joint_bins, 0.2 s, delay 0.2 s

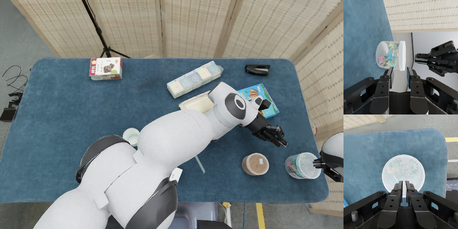R joints -11 -1 -31 -145 0 144 3, 342 -554 137, 0 1 -100, -100 0 0, 6. L joints -36 59 -12 -72 -74 117 -10, 418 -435 115, -49 -81 -31, -14 -28 95, 24. Camera 244 -36 821, 35 2 -94, 6 -100 0

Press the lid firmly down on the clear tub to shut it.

128 133 129 128 134 132 123 19 124 108 132 101 126 148 117 92
